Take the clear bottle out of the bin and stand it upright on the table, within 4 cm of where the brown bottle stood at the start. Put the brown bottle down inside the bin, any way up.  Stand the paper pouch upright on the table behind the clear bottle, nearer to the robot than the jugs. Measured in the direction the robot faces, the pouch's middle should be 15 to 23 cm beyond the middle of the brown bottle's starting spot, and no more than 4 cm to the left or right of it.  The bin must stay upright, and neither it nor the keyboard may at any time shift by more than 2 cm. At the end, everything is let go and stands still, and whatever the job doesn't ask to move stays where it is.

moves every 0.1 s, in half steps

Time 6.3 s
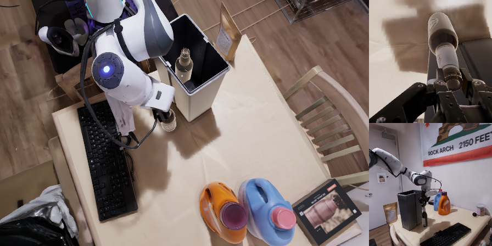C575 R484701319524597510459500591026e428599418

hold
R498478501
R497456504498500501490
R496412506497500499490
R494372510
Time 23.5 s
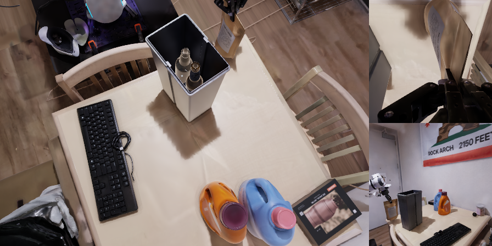C575 R543699399515594469591499541004e429591450

R491470509
R491470509
R493472508
R494476505
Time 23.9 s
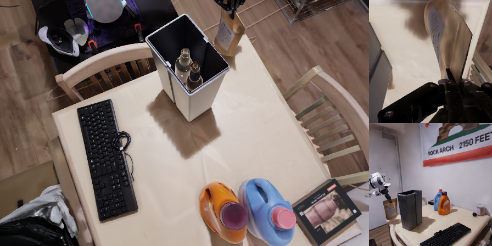C575 R542696400514594469591500541004e428590452

R496486502
R497496499
R498504496
R499508498
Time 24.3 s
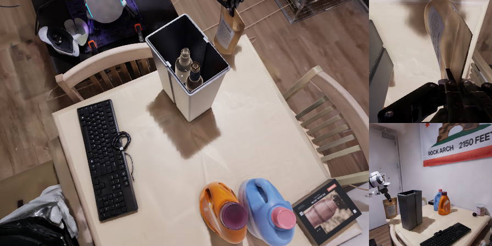C575 R542694400514594469591500541004e427590453

R500508500
R501508502
R501508502
R503506501
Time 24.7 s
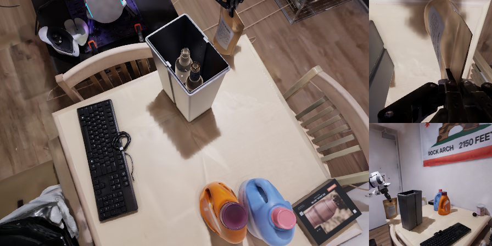C575 R541695400514594469591500541004e427590453

R503504501
R504502500
R504500500
R504500500
R504498500
R504498500
R504498500
R504498500
R504500498
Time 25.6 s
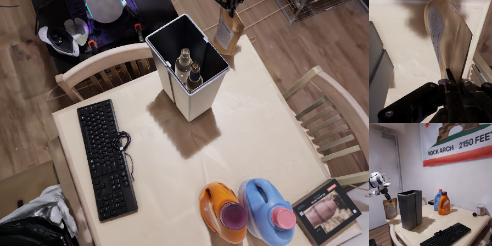C575 R542695400514594469591500541004e427590453

R512492479
R519486457
R529478432
R536474414
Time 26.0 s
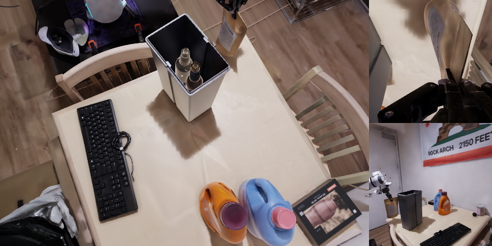C575 R544693397515594469591499541004e428590452

R537476406
R537476402498498505496
R537476402499498507496
R537474402499498507496
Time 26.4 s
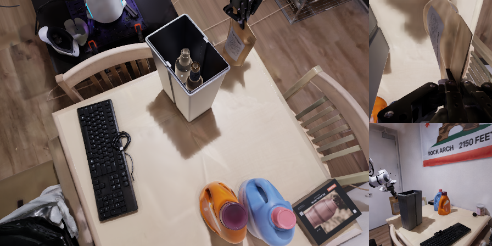C575 R550689383517594470591497541004e432592443

R529480423499498507496
R529480423498498505496
R530478421498498505496
R532474411496498506496
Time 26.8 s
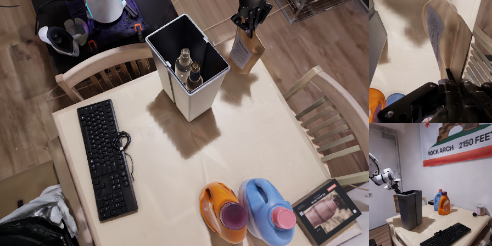C575 R554686374517594470591497542004e436594437

R526478425497498508496
R527480422499498507496
R530478419499498507496
R533474408498498505496
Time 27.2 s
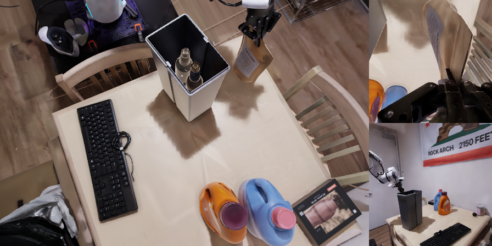C575 R559682362517594470590497542004e440598430

R527480422498498505496
R527480418498498505496
R528478415498498505496
R531474407498498505496
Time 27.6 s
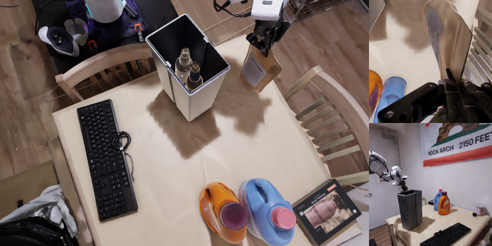C575 R563679352517594470590497543004e444602424

R525478423498498505496
R521478419498494505496
R516478414497490508496
R515474404497486508496
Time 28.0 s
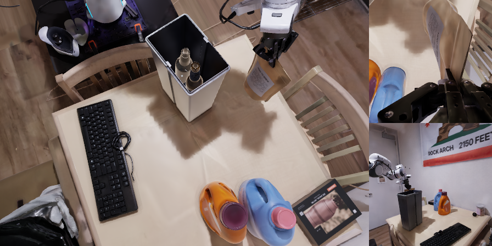C575 R566675341518594471589498546004e448607418

R510478420498490505496
R501478415498484505496
R491478413500478504496
R483474406500472504496
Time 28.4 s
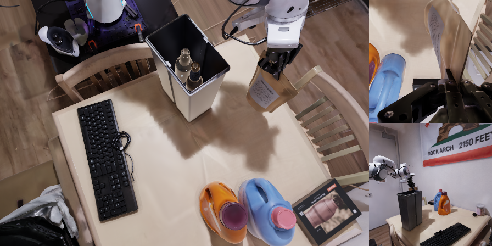C575 R566671329519594470584500554004e451612413

R470474406502466504496
R462476412504460503496
R469482435504466500496
R461484443504464500496
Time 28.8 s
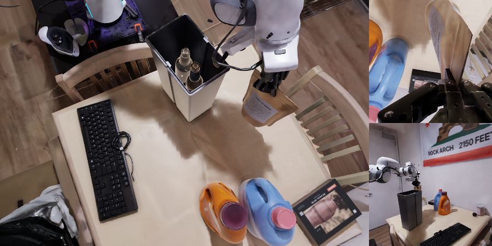C575 R560668316523593473573502568004e449616407

R454486447504458500496
R462490463505466502496
R452494457505468502496
R446500453504466500496
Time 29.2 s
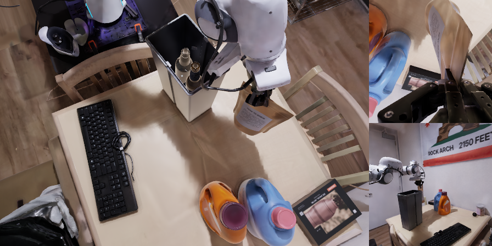C575 R553667308527594477560502580004e446617403

R447502455506466499496
R438510450506468499496
R433518448506472499496
R431522449504472500496
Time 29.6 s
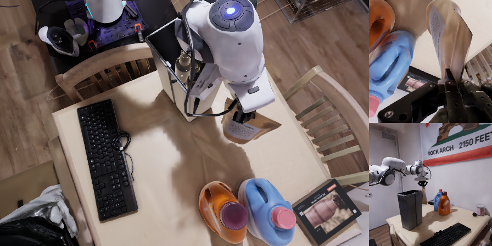C575 R545668301529594482548502588004e442618399

R449518465504478500496
R449524469505482497496
R448528470505484497496
R439536465505486497496
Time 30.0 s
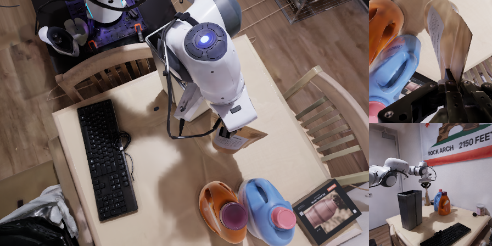C575 R535673293531594485539502592004e438620396

R449530474504490498496
R446536475504492498496
R447540477504492498496
R440546473503492496496
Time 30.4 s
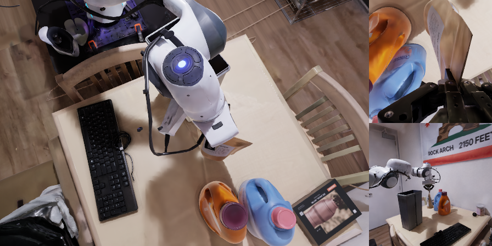C575 R527678289530594488535501594004e435621393

R453536476503494496496
R449540474501494497496
R447540473500494496496
R441546471500492496496
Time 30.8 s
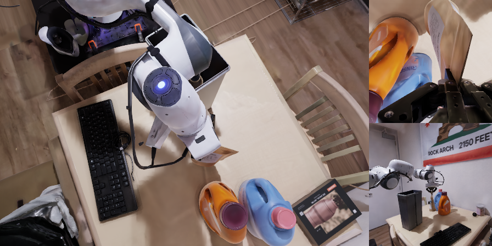C575 R517685283531595489532501595004e430622391

R454536478500494496496
R454544478501494497496
R456552479501496497496
R456558477500494496496
